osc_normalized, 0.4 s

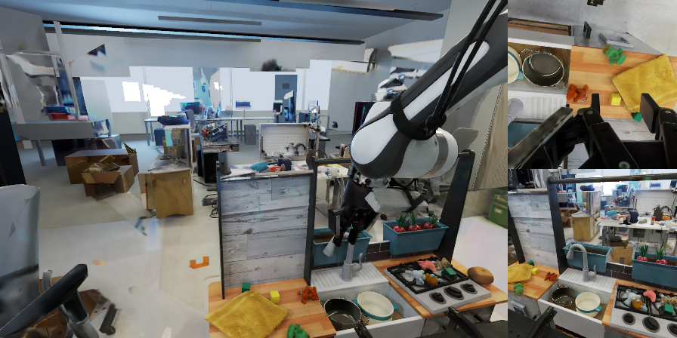R 445 162 366, 10 14 -99, -21 97 12, 45. Camera -41 463 711, 95 -13 -28, -14 -99 0

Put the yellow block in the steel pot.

[0.183, 0.122, -0.198, -0.020, 0.007, -0.033, 0.03]
